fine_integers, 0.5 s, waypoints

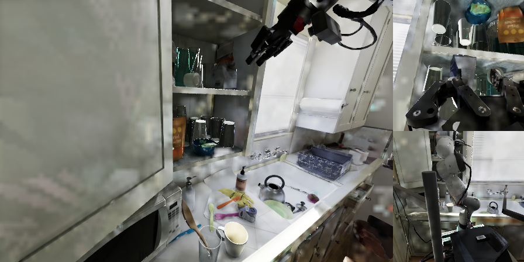R 505 -1 934, 73 -20 -65, 21 98 -6, 53. Camera 298 494 827, 65 -71 -27, -73 -69 4
50478,-66,93358,2094,22740,-1806,5325

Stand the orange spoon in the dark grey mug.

49941,547,70252,-364,24288,-2904,5345
